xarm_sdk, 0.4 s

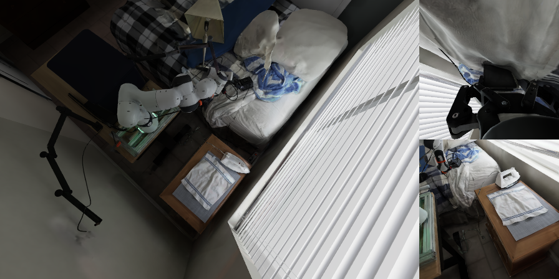R 331 764 336, 63 55 -55, -77 52 -37, 87. Camera 616 -35 1624, -15 18 -97, 78 62 0
arm.set_servo_cartesian([330.6, 763.5, 335.9, -146.0, 48.4, -97.1])
arm.set_gripper_position(850)

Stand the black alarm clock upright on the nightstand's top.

arm.set_servo_cartesian([335.0, 770.6, 340.8, -147.1, 48.4, -98.4])
